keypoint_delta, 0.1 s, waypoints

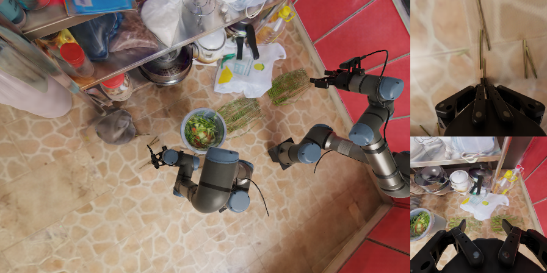R 740 822 366, -25 86 45, 88 1 47, 88. L 88 1392 -7, 0 100 0, -37 0 93, 4. Camera 1404, 24 97 9, 97 -24 0

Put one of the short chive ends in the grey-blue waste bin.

L501498500502501495499501503
